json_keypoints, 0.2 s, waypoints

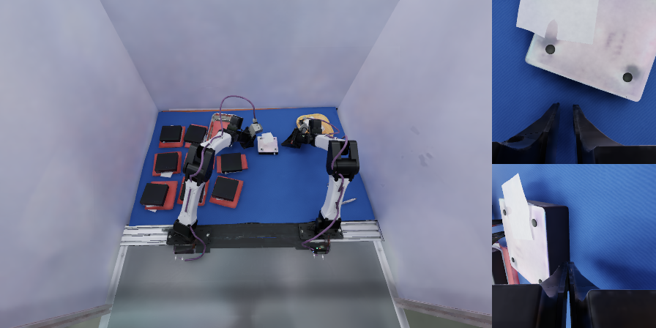R 481 -190 36, 47 67 -57, -3 -64 -77, 0. L 487 -12 34, 26 -73 -63, -94 -33 0, 12. Camera -140 45 955, 47 -1 -88, -4 -100 0
{"right": {"points": [424.4, -270.8, 104.7, 481.5, -184.0, 43.7, 481.0, -196.8, 28.4]}, "left": {"points": [455.7, 76.3, 109.6, 471.5, -17.1, 34.2, 502.2, -6.4, 34.3]}}

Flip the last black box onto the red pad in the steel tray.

{"right": {"points": [424.3, -271.4, 104.8, 482.1, -184.8, 44.4, 481.6, -197.5, 29.0]}, "left": {"points": [454.2, 68.7, 110.1, 465.3, -27.5, 37.3, 495.8, -17.9, 36.3]}}
